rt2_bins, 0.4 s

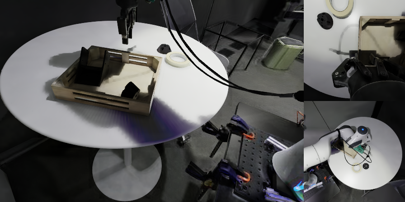R 685 -85 110, -1 0 -100, -32 95 0, 46. Camera 328 431 384, 29 -67 -69, -88 -47 9

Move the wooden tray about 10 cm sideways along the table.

0 130 126 91 128 128 128 116
